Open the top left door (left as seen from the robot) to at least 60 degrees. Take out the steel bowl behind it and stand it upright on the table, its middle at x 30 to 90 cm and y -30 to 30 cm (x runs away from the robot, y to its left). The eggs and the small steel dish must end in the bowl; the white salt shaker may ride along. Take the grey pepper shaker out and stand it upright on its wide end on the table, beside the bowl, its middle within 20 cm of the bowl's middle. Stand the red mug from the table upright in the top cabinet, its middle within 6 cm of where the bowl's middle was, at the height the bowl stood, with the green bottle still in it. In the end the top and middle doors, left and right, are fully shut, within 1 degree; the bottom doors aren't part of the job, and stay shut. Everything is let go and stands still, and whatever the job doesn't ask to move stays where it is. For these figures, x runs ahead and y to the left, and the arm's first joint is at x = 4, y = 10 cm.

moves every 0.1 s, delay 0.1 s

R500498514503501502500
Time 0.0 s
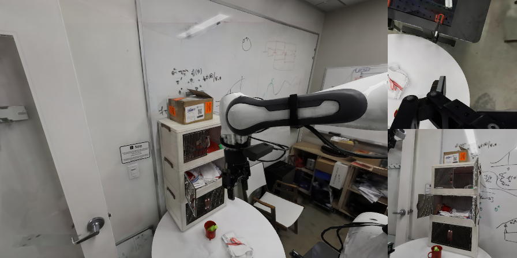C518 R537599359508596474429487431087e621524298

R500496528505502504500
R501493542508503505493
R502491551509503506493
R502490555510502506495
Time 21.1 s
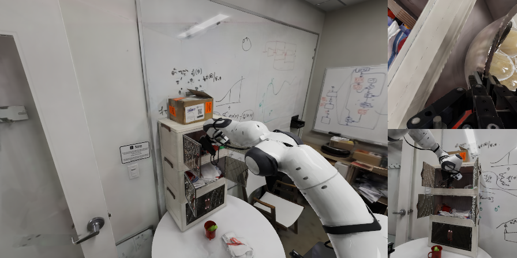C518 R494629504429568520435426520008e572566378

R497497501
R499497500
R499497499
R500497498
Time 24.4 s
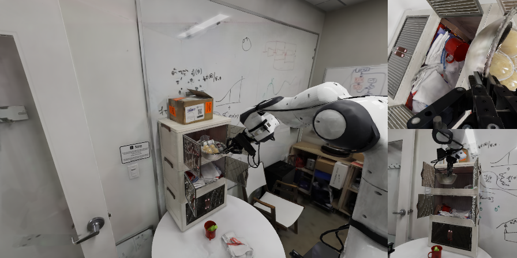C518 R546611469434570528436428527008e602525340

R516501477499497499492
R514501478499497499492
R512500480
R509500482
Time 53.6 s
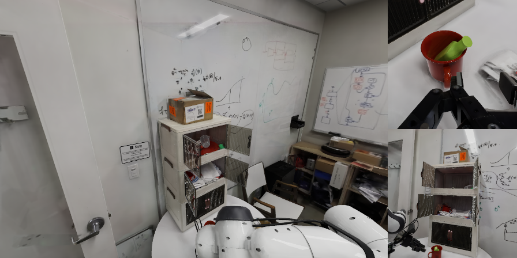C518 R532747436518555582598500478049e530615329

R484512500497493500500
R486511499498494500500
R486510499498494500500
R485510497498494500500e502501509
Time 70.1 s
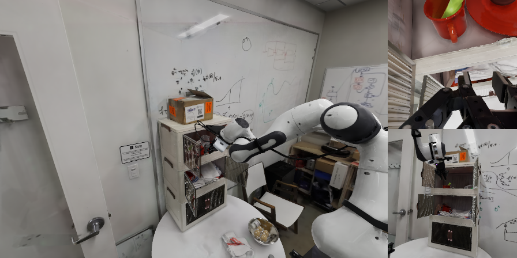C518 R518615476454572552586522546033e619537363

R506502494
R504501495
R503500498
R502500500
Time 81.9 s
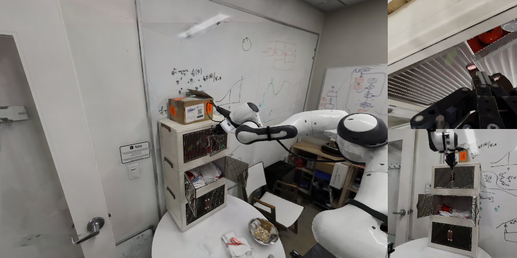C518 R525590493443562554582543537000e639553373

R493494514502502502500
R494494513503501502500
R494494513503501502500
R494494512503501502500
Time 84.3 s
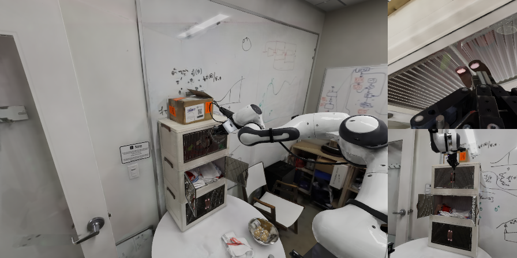C518 R531592494443561556582545535000e642554372

R530527492493504492500
R532529495492504492500
R533531497491504492500
R536535499490505491500
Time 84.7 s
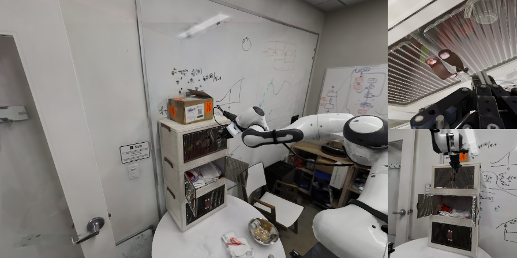C518 R541601495450567554587541528000e645554371

R530528498491504493500
R531527499491504493500
R532527500490504493500
R535529502490504493500
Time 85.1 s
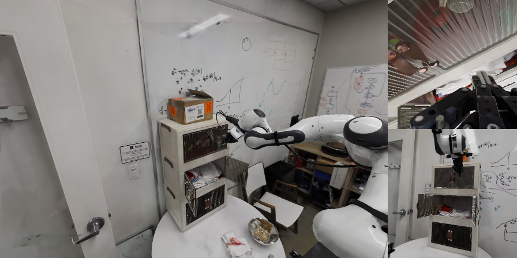C518 R549610497456573552590538522000e646555371

R529524500491503494500
R529525500491503495500
R530527500491502495500
R533530501490503494500e498500501
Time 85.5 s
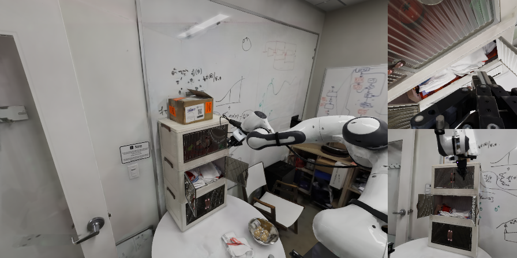C518 R559618499463579549593535513000e646556371

R526525500491501495500e498499501
R525526500491501495500
R526526500491501495500
R529530500491501495500
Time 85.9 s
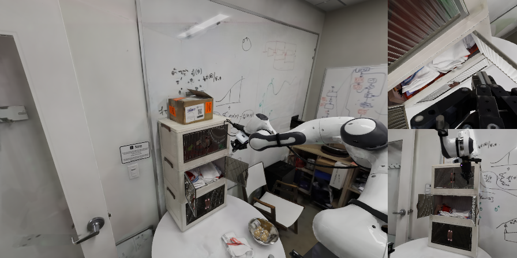C518 R570627501470584545595532504000e647557372

R524525499492500496500
R524524504491499496500
R525523508491499496500
R527524513490500497500
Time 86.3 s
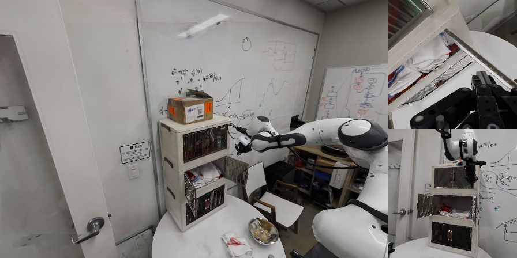C518 R580634504477588542596527498000e647559373

R519521511491499498500
R516520517492498499500
R514520522492497500500
R515522528492497500500
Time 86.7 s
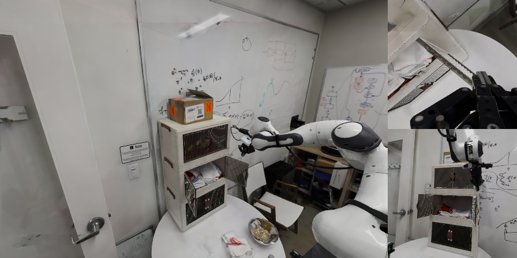C518 R589639510482590539597523493000e645563377

R509519522493496501500
R496529510495496503500
R485538498496495504500
R480546490497494504500
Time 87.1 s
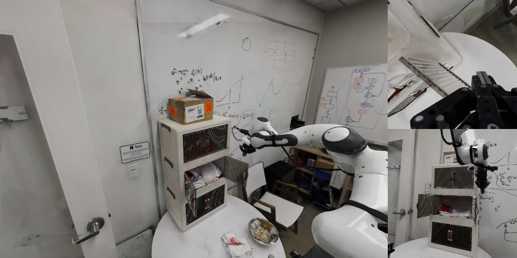C518 R592643516483591537597522491000e643568381

R471536481501494507500
R464524472505493508500
R460514463507494510500
R468507463505495508500
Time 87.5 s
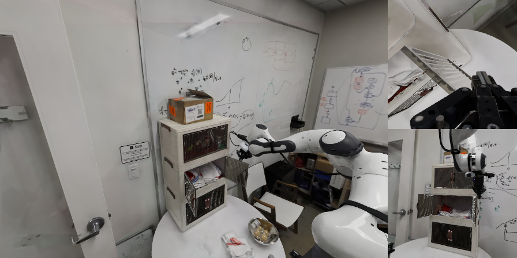C518 R584652514476589539596528495000e644572383

R467504460505495509500
R464501460505495509500
R459500459506495510500e508484487
R466500463504496508500e504484489
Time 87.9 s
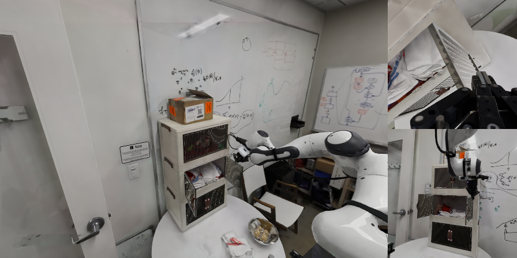C518 R572654507464581546592539502000e647571381

R464501468504496509500
R463502473505496509500
R458502477506495511500
R465503480505496509500
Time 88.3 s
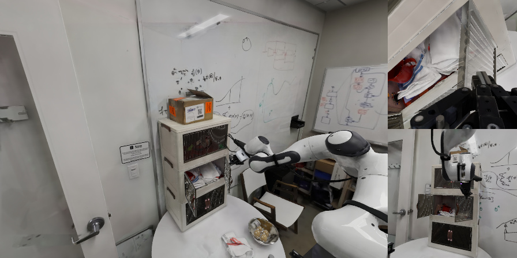C518 R562654502455575549588548507000e647571381

R461504489504495510500
R457504497504495512500
R451505503505495514500
R460505505504496512500
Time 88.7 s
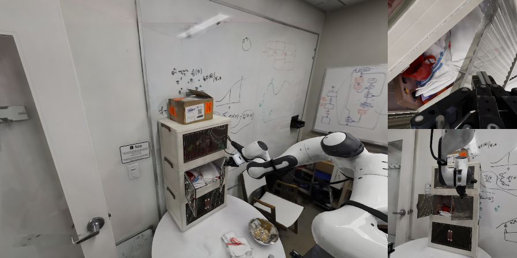C518 R551654500446567551582556514000e645574383

R459506511504496511500
R459504517504495511500
R463502518504495510500
R464500512504495510500
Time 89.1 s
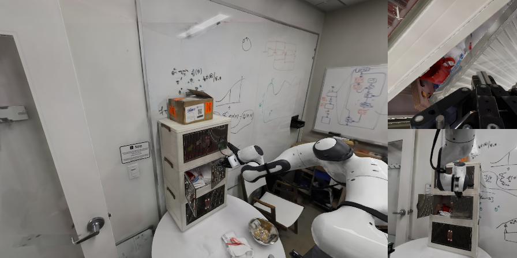C518 R540655502438560551575563518000e642583387

R466500505504496511500
R469500495503497508500
R469498488503497505500
R479495475501496500500
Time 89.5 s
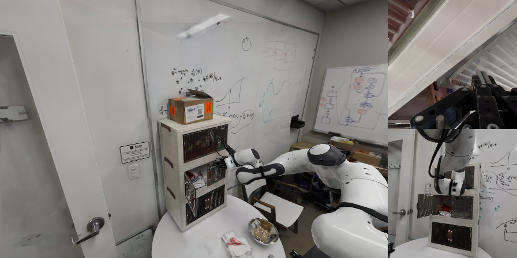C518 R529656502431552551568570522000e639590390

R490492464498495497500
R501489454496495494500
R500486448494493490500e513450482
R495484445492491487500
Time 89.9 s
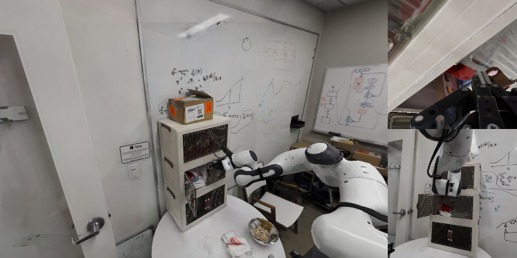C518 R524654494429552547568569525000e638586390

R488484443491490484500
R489487452491492487500
R487488452492492486500
R487490451492492486500
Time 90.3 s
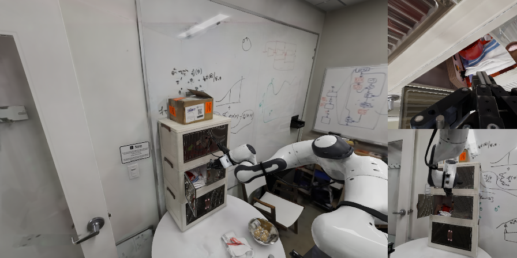C518 R520650484432562539573563527000e639578387

R485489447492491485500
R489490454493492487500
R490490453493493486500
R489490452493493485500
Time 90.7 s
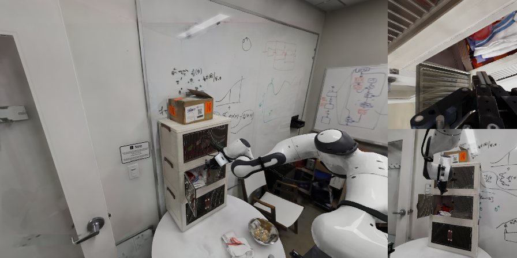C518 R513646474436570531577557528000e637571385

R486490448493493484500
R489491455494494486500
R487491454494495486500
R487491453494496485500
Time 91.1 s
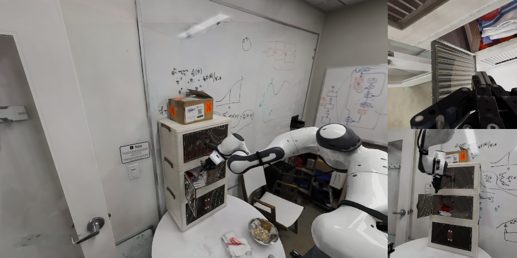C518 R508643463443579524581550531000e634564383

R484490450494496484500
R488491456495497486500
R483493459495497487500
R480496461495497487500
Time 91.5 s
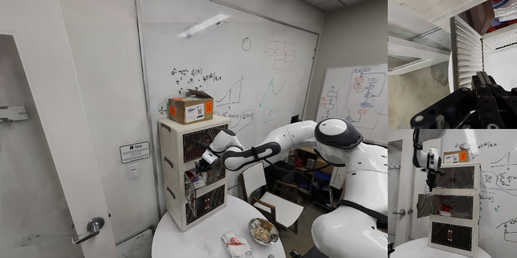C518 R500640452452586518586541531000e627558381

R474497460495497487500
R478496468496497489500
R475503476497497490500
R474512483497497491500
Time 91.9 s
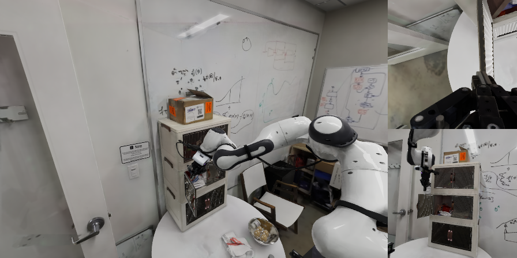C518 R491640443459590514588534533000e618555381

R471520486497497492500
R487528495498498496500e475505505
R503532503499499499500e491507506
R517535510500499502500
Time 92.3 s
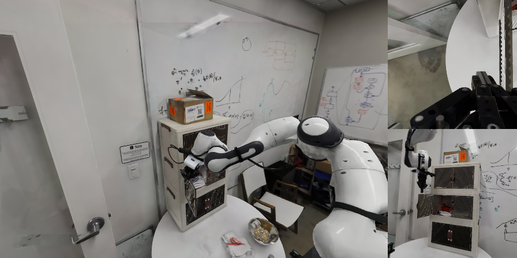C518 R485646441464592514589530534000e611556382

R530526517502499506500
R535517517503498509500
R540509515504498511500
R533505508504497510500
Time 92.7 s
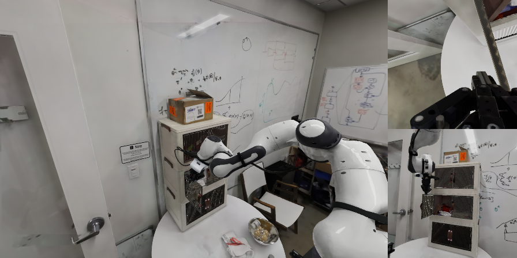C518 R493653450459590518589534531000e614558383

R531504509505496510500
R528504511507496511500
R528504516508496512500
R523504511506496510500
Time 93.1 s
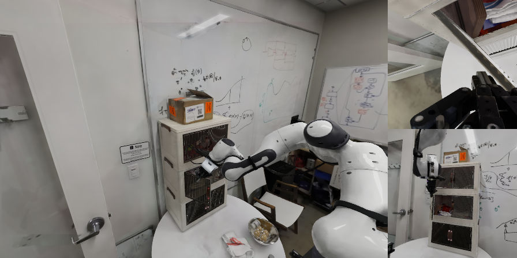C518 R503653458450583525585541532000e623559383

R523505514507496509500e520510501
R521504518508497510500e517512503
R522504523509497510500
R518503519507497508500
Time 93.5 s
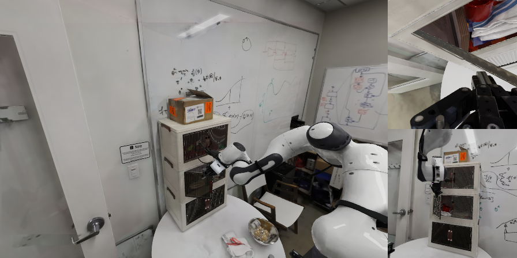C518 R513654467442574533581547535000e629562384

R518503523507498508500
R518502528508498508500
R520502533509498508500
R515503527507498507500
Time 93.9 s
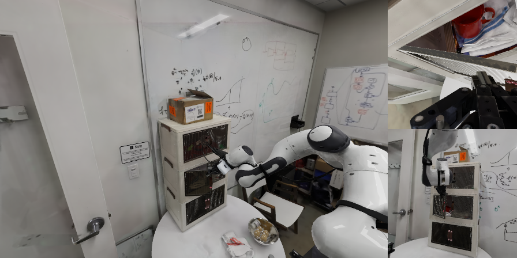C518 R520654476437568539578550537000e633567385

R511503531508498507500
R506503532508498507500
R503502534508499507500
R501502528507499506500
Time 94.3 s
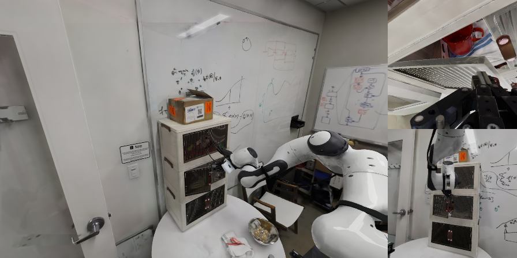C518 R524655484435562544576552540000e636573387

R496502524506499505500
R491502520506498504500
R488502517505498503500
R487501515505498503500
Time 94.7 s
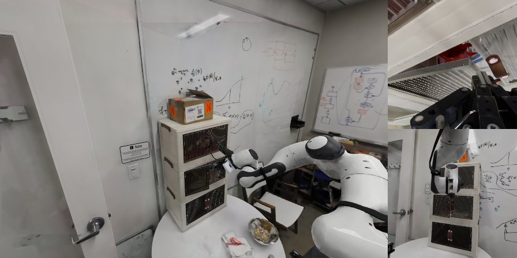C518 R525655491433557547574554541000e636580389

R489501513504498502500
R490501511504498502500
R491501511504498502500
R491500512503499502500
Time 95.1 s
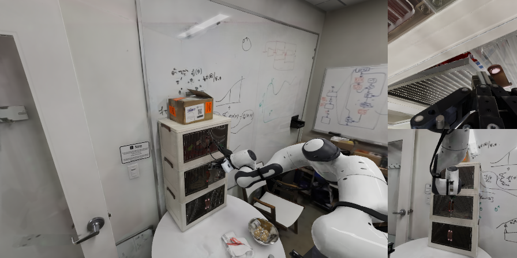C518 R523655495432554548573554542000e634583391

R492500511503499502500
R493500507503499501500
R494500504502498501500
R496501501
